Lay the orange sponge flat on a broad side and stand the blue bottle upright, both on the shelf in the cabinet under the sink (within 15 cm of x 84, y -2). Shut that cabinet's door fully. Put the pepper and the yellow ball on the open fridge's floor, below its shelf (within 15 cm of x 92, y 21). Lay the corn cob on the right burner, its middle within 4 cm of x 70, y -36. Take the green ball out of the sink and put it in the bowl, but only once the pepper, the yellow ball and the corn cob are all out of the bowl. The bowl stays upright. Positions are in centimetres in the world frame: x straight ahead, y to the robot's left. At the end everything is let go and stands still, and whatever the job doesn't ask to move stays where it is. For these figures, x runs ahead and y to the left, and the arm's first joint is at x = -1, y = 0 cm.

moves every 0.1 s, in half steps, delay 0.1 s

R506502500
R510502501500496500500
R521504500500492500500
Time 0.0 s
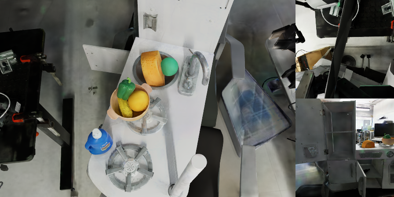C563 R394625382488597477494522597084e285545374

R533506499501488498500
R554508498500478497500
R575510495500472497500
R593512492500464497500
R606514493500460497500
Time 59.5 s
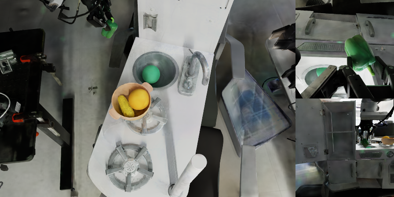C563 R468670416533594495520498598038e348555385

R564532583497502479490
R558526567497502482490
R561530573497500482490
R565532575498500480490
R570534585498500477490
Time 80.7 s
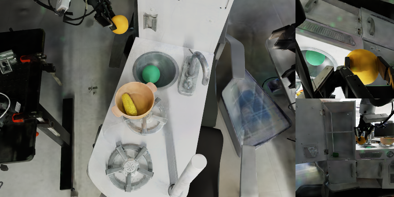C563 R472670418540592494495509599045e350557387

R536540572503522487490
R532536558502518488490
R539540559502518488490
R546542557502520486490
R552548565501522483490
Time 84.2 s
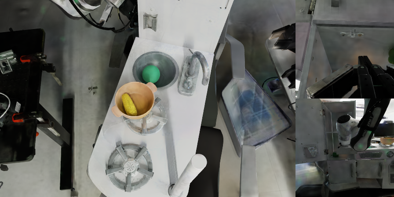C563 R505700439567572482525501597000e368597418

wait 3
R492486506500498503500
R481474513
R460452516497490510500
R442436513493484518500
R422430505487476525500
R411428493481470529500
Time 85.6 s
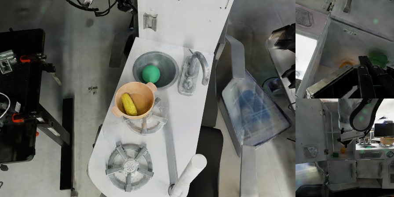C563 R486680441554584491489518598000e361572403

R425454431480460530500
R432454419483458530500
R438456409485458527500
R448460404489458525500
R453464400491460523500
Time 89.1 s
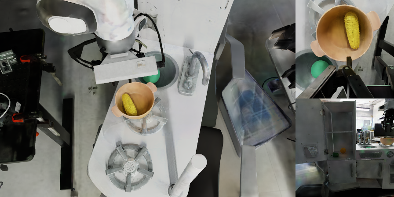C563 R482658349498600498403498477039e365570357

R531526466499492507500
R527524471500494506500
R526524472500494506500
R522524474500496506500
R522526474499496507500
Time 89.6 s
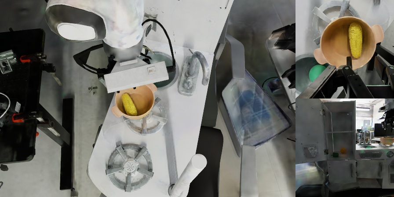C563 R485658345496600497404496471039e368575356

R521526476499498507500
R518526481
R519524487
R515524492
R514522493
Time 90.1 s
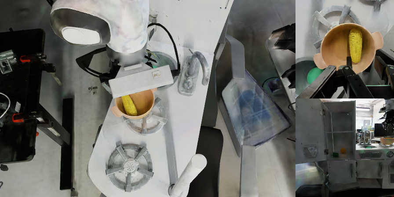C563 R486659342495600497405494468039e371578355

R512522495
R511522496
R514520496
R514510499
R511498499
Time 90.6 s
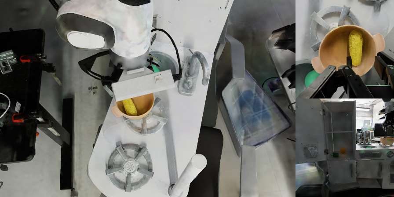C563 R486663341492600496406491468039e373581355

R508490499
R503488500
R499490502
R497496503
R496500505
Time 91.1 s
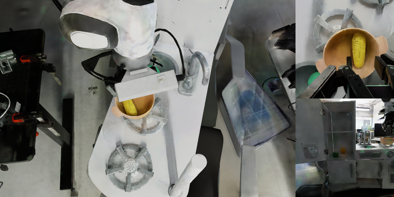C563 R488661341493600496405492469039e374583356

R495502503
R496502502
R494502500
R494502500
R494502500
R494502500
R494500500
hold
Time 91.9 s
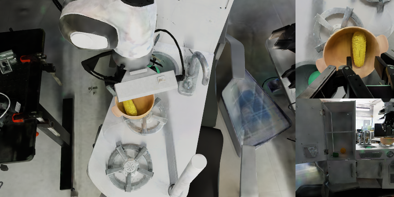C563 R488662341493600497405492469039e374582356

hold
hold
hold
hold
hold
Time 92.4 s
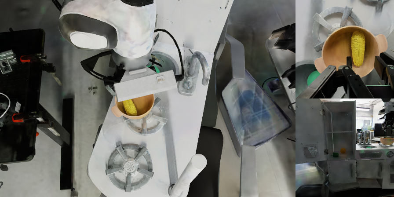C563 R487661341493600497405492469039e373582356

hold
R503502500
R504504501
R504502501
R506502502
R507502501
R504502501
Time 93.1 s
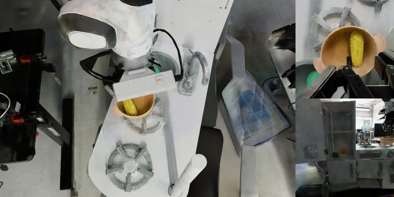C563 R487661341493600496405492469039e373581355

R504502501
hold
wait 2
R502524504503498500507
R499546507507496501507
R499564507507496501506
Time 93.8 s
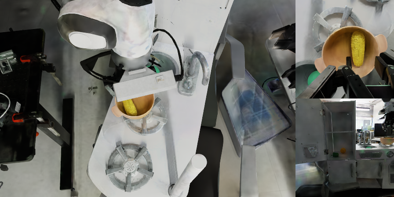C563 R487663342493600497405493469046e373582355

R498568506507496501500
R499562504507496501500
R499544504506494500500
R500532503503494500500
R500526503503494500500
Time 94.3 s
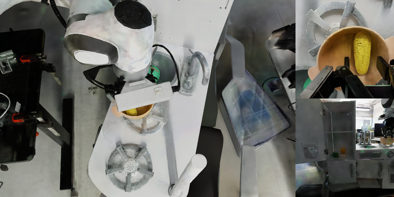C563 R486674342493600500405493470046e374584354

R500522503503494500500
R502524501
R503524500
R503518500
R503518500
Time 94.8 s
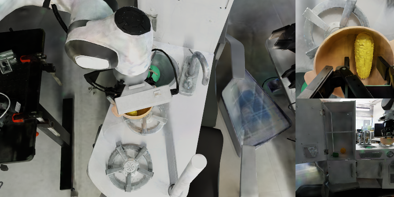C563 R486677343493600500405493469046e374584354

R503518500
R503516500
R503512500
R503508500
R503504500501494498460
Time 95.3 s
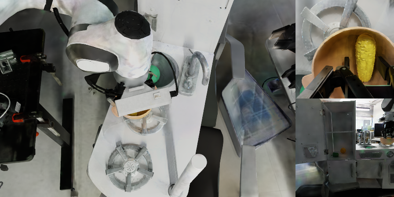C563 R486679343493600500405493469046e374585353

R503504500501494498460
R501504498500496500460
R501502498500496500465
R501502498500498500472
R501502498500498500474
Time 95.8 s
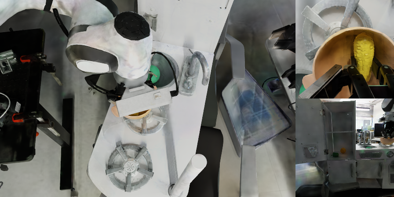C563 R486679343493600501406494468026e374585353

R501502498499500502474
R501502498499500502474
hold
hold
hold
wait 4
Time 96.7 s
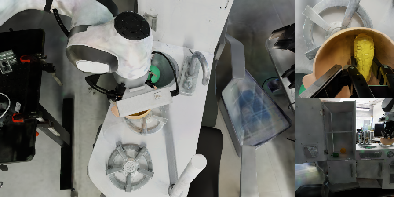C563 R486679343493600501406494467026e374585353

hold
hold
hold
hold
hold
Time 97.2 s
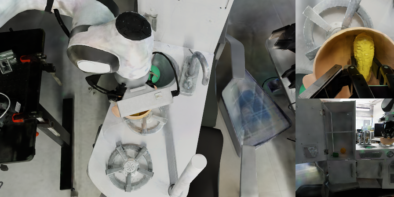C563 R486679343493600501406494467026e375586353

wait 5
R498488499
R498476499
R501446498
R504418498
R509392477500504494490
R509378455499508492490
R503402432501512490490
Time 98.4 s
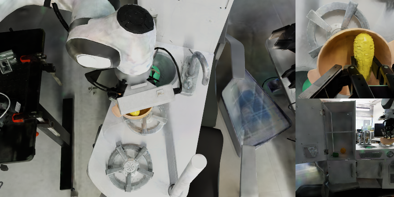C563 R488671340493600500405494468026e374585353

R495432412502514488490
R492462404503516487490
R493476434503512490490
R499482439504512485490
R503482440504512483490
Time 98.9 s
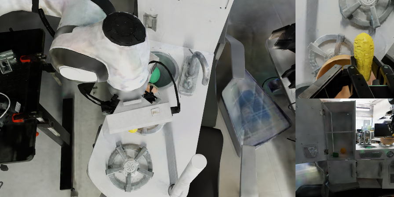C563 R487665323497600498403497477026e372584348

R503484429506514481490
R499494418506514481490
R497502414506514481490
R499510418504514483490
R503530432506510484490
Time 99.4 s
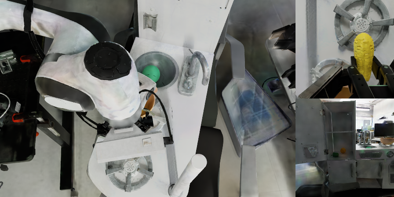C563 R487667307504600498401504486026e370585343

R505542447506506487490
R507548461505504488490
R509534477505500488490
R510524485503498490490
R509516489503498490490
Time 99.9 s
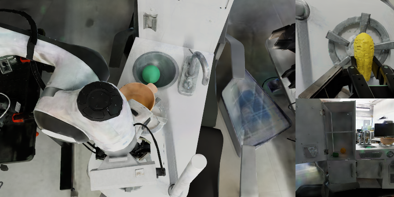C563 R486677298506600498401506491026e371589339

R508510491505496491490
R508506491505496491490
R508504491505496491490
R512496492503496490490
R514494493503496490490
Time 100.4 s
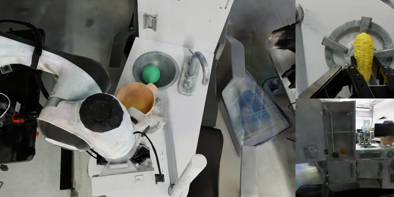C563 R486683297506600498401506491026e371591338

R512500492503496490490
R511504491503498490490
R511508491504498493490
R509508492504498493490
R509508492504498493490
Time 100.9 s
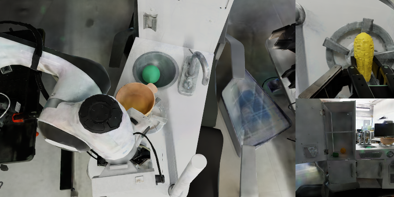C563 R486683296507600498401507491026e371592337

R509508492504498493528
R509508492504498493528
R509508492504498493528
R510500495504498493521
R504494498502498494512
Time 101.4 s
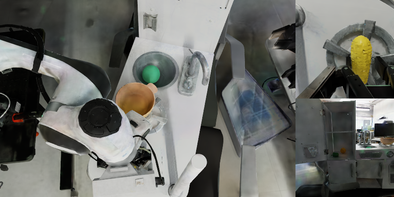C563 R487685296508600499401508491046e372592337

R500492500
R497492503
R498492506
R496492507
R496492507
